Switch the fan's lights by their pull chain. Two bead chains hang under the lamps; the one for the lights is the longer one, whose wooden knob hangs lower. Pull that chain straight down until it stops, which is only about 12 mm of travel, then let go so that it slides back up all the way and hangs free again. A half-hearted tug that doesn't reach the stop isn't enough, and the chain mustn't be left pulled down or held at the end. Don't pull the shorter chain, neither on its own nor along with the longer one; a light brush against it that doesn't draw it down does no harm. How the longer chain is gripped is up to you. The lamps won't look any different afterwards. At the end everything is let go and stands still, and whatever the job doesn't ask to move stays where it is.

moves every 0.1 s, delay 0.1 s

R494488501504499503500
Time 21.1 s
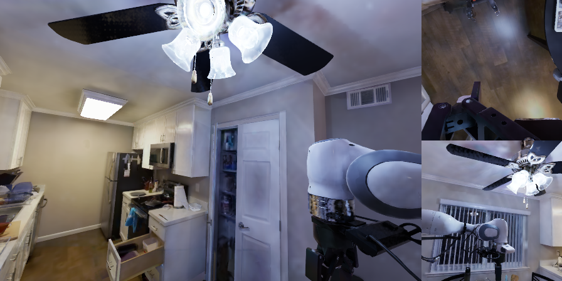C494 R574577340502600502408502462087e661516257

R488476502508498506500
R479456503514496511500
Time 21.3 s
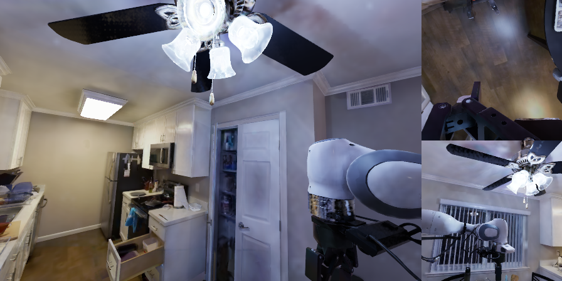C494 R574575341500600503408501462087e662516257

R473441502519495514500
R469432501522494516500
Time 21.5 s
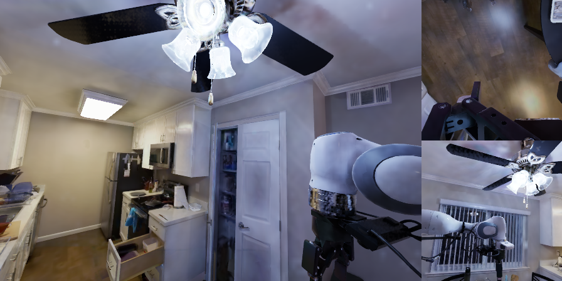C494 R570568342493599511408498460087e663518255

R469430501523494517500
R469431503523495517500
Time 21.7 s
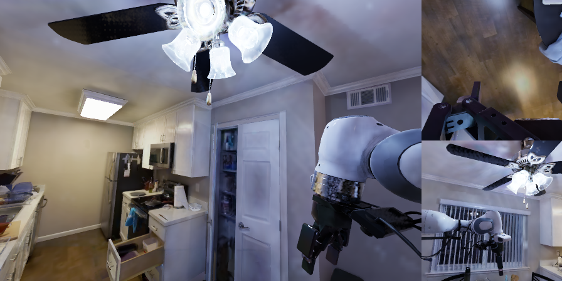C494 R565558342484596522410495457087e666520252

R470434505523495516500
R470436506523495516500
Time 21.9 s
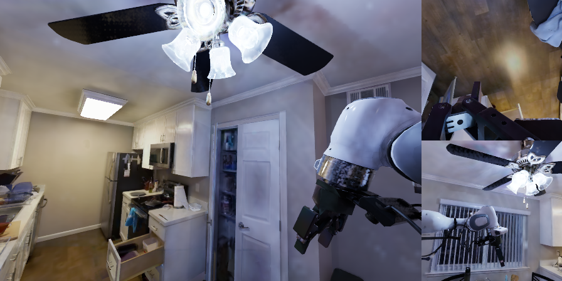C494 R561551342477593530411492454087e667522250

R469437507523495515500
R469438507523494515500
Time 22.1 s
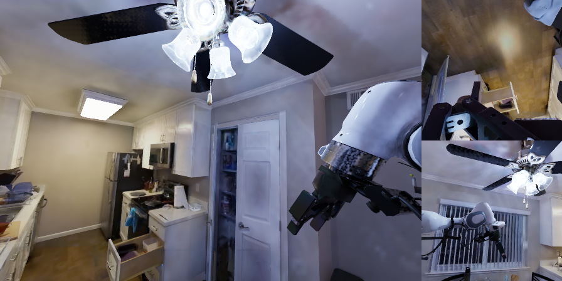C494 R557541343468586539413490451087e668524248

R469438507523494515500
R469439507523494515500
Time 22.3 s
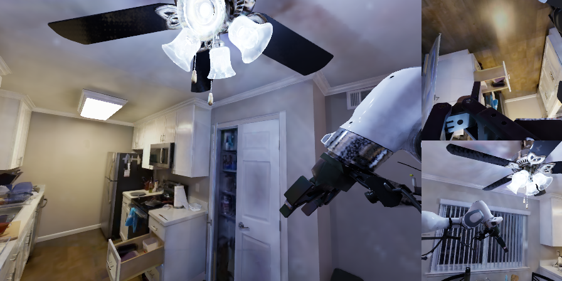C494 R552532345460578548415488448087e669525247

R469439507523494515500
R470441507523494515500
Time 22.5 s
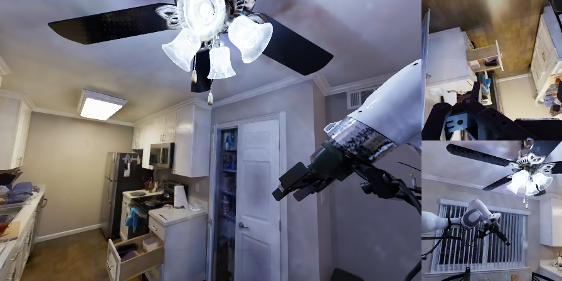C494 R547523346452568555418487444087e669525246

R470443508523494515500
R471445510524495514500
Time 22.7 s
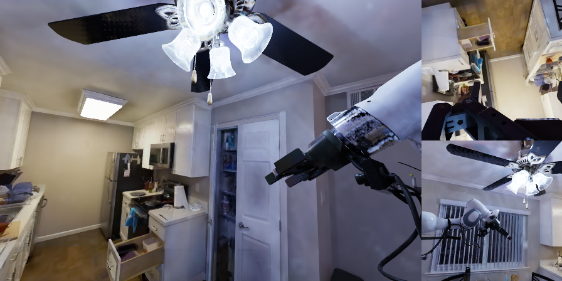C494 R542514346444557560421485440087e669525246

R471447512524495514500
R470449513524496514500
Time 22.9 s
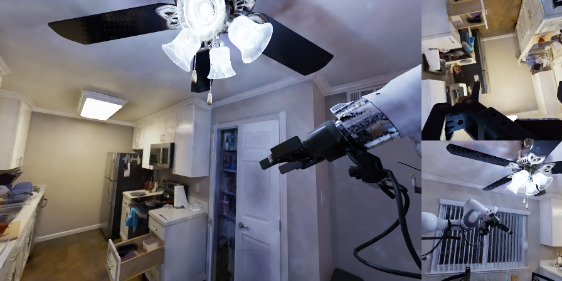C494 R538505347438544564424485437087e668525245

R468450514524496514500
R467451515524496514500
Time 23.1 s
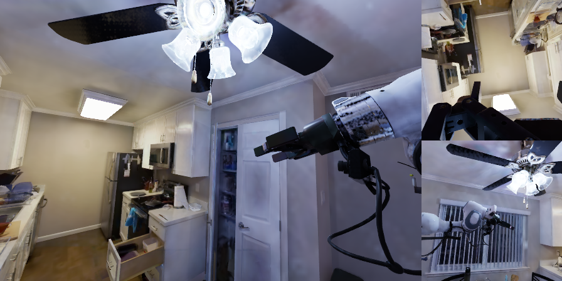C494 R534497348433531567427486433087e666524245

R467451515523495514500
R467452515523495514500
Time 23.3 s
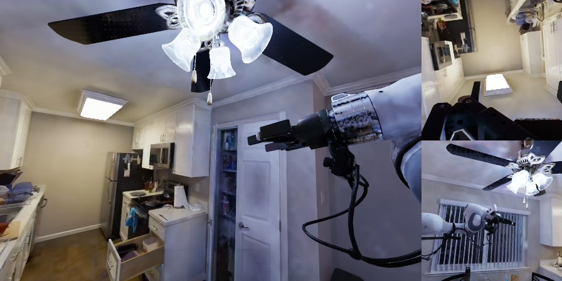C494 R528488350429514569430489430087e661522246

R466451515523495515500
R465450515523495515500
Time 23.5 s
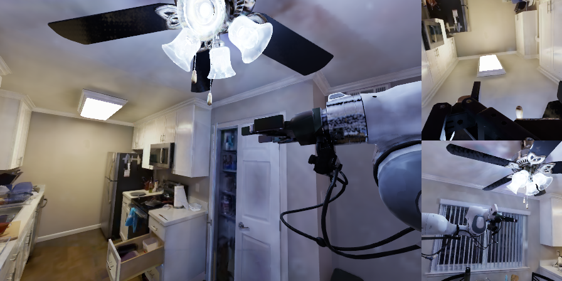C494 R526483351427504568432491427087e657521247

R463449515523495515500
R466453514520496513500
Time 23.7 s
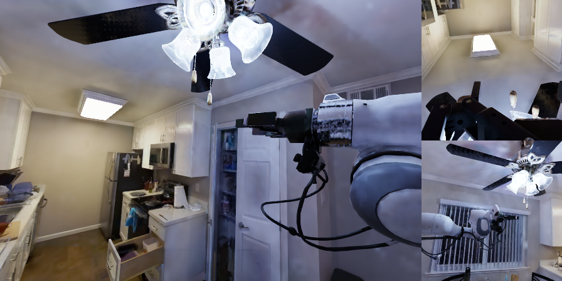C494 R520475353425486565435495424087e648518250

R469457513518496512500
R478468509512497508500
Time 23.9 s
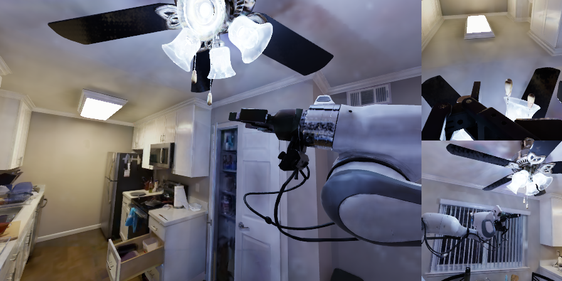C494 R517471354425478563436497423087e643516252

R486477505507498505500
R492483501504498503500
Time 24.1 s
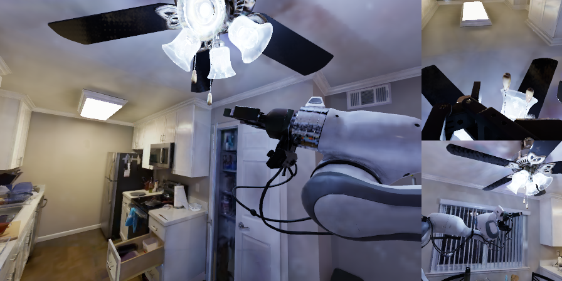C494 R514468356426472561437499422087e638515254

R494486498503499502500
R495489498503499501500
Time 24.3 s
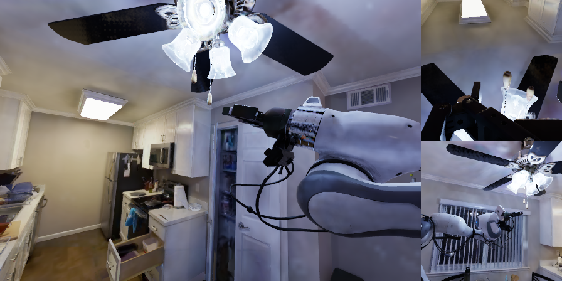C494 R514467356426471560437498422087e637514255

R495491499
R496493501
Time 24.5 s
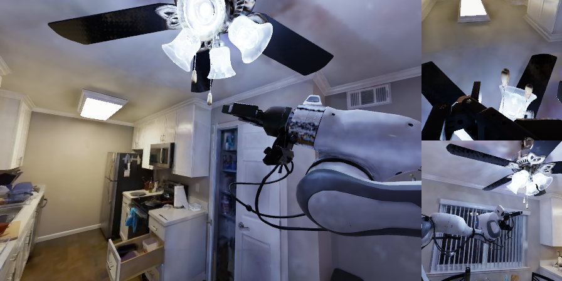C494 R513466355426470560438499422087e636514256

R498495502
R499497502
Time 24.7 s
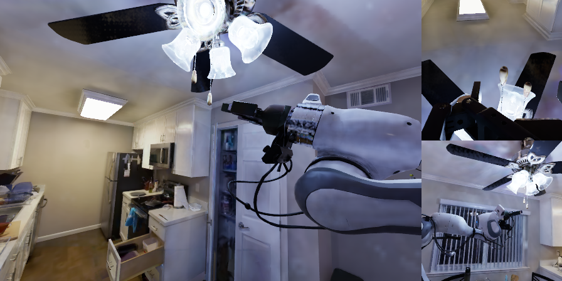C494 R513465355425469559438499422087e636514256

hold
hold
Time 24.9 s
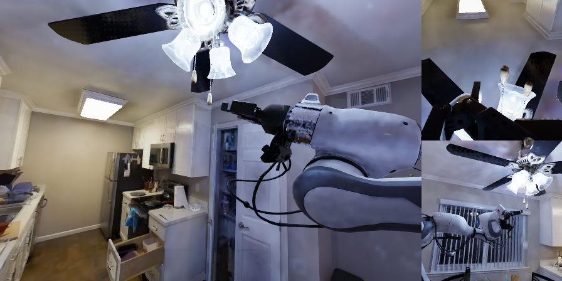C494 R513464356425469559438500422087e636514257

hold
hold
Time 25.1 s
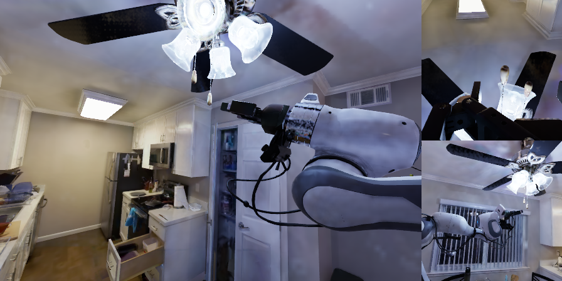C494 R513464356425469559438500422087e636514257

hold
R494492507500500500489
R487483515500500500489
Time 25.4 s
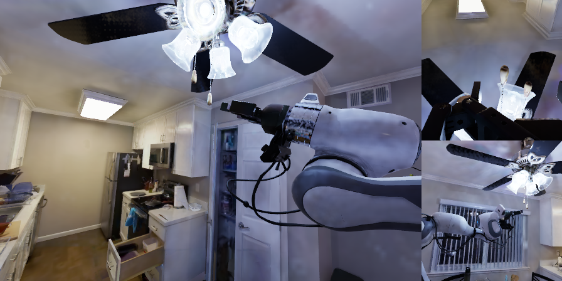C494 R513464356425469559438500422086e636514257

R478475525500500500481
R471470533499500500489
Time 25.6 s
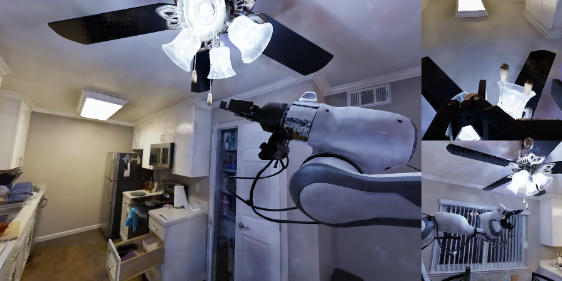C494 R511462357426468559438501422075e634513259

R469472533498500499480
R471476529498500499490
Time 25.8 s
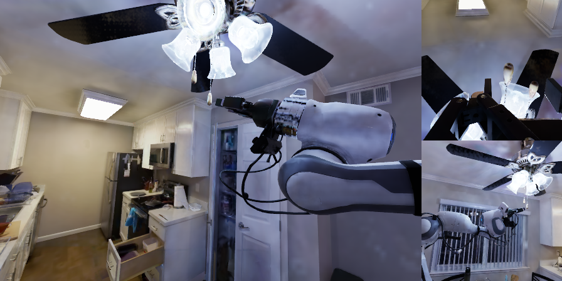C494 R508458361426468559438501422064e631512263

R475481522499499499491
R478486516
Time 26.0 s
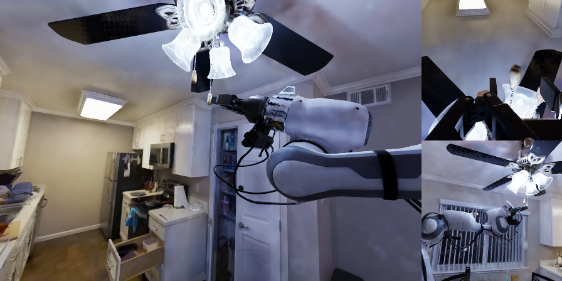C494 R504454366426468559438500422055e627511269

R483491511
R485494509498500498489
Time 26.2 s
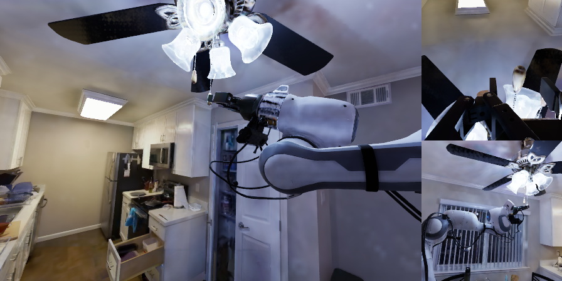C494 R502453368426467558438500422055e625510272

R487496507498500498489
R487497506499500498492
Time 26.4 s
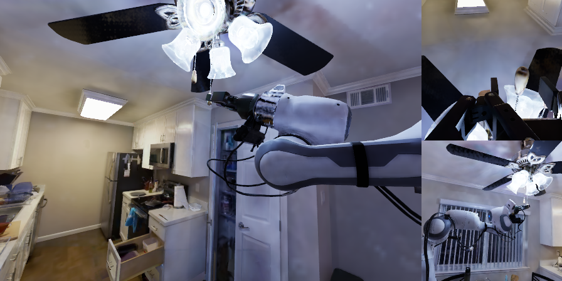C494 R500451370426467558438500421044e624510274

R487498506
R487499507
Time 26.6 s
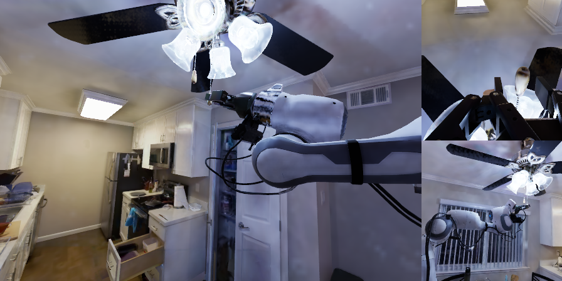C494 R499450370426466558438500421044e623510275

R488499507498501498500
R490500505498501497500
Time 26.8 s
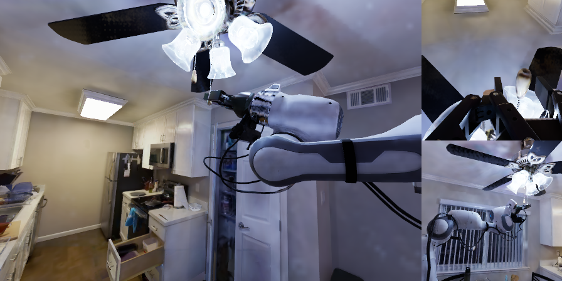C494 R498450371426466558438500421044e622510276

R492501503498501497500
R493502501499500497500
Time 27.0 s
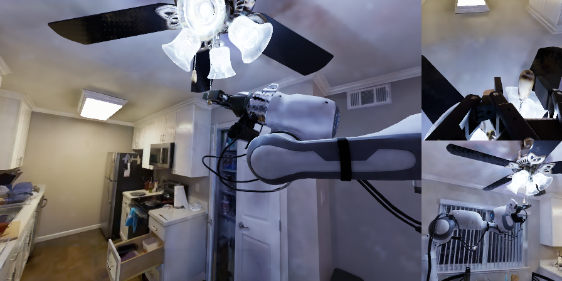C494 R498449372426466559438499421044e621510277

R494504500499500497500
R494505501499500497500
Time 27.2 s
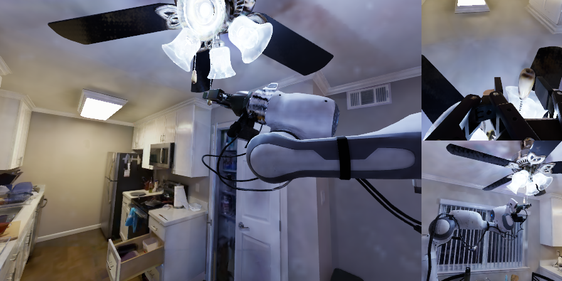C494 R498449372426466558438499421044e621510277

R494505500499500497500
R494504499
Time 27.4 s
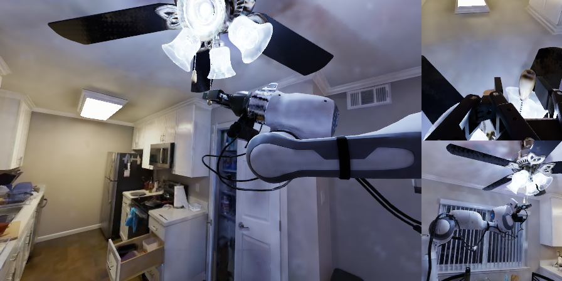C494 R497449372426467559438499422044e621510277

R496503499
R498502500
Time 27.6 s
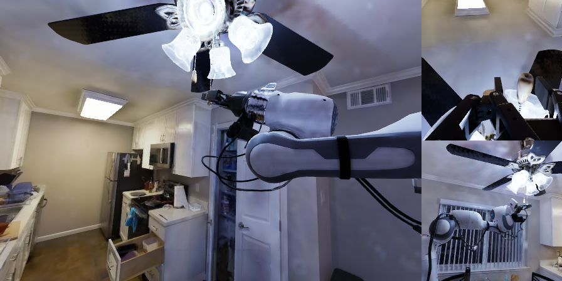C494 R496450372426468559438500421044e621510277

hold
hold
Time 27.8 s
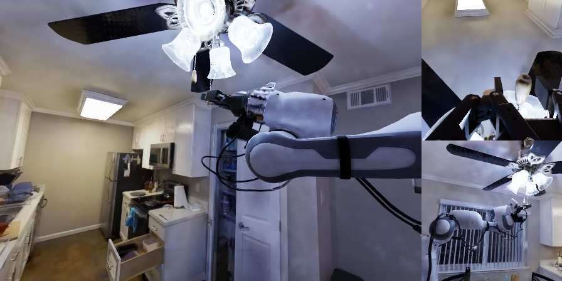C494 R496450372425469559438500421044e621510277

hold
hold
R500500499500500500460
